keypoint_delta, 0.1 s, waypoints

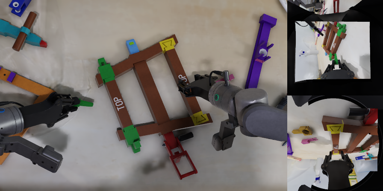R 265 780 234, -19 87 46, -93 0 -37, 39. L -19 777 162, 79 50 36, -25 80 -54, 15. Camera 848, 18 96 23, 98 -18 0

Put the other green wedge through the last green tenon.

R499500500505500501497500498 L503496510504488506498512487
